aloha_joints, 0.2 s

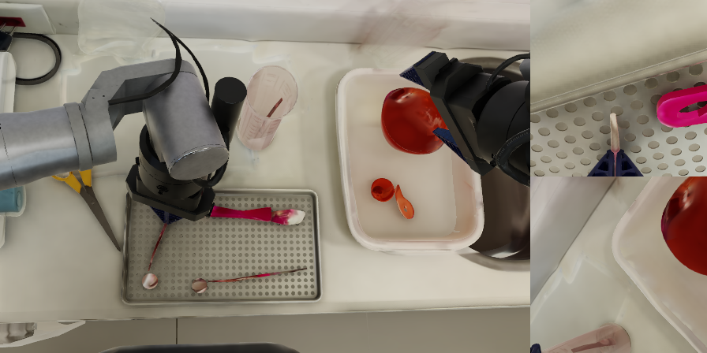R joints -34 -82 -8 -119 -84 88 -1, 421 -312 242, 57 10 -82, -61 -61 -50, 91. L joints -91 28 -78 -78 95 89 38, 322 13 16, -16 7 -98, -34 -94 -1, 3. Camera 159 -22 837, 27 -14 -95, -3 -99 13
[-1.586, 0.484, -1.357, -1.368, 1.656, 1.547, 0.664, 0.03, -0.587, -1.428, -0.133, -2.078, -1.465, 1.530, -0.019, 0.88]

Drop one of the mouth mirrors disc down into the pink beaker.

[-1.619, 0.520, -1.328, -1.427, 1.678, 1.566, 0.639, 0.00, -0.587, -1.428, -0.133, -2.078, -1.465, 1.530, -0.019, 0.89]
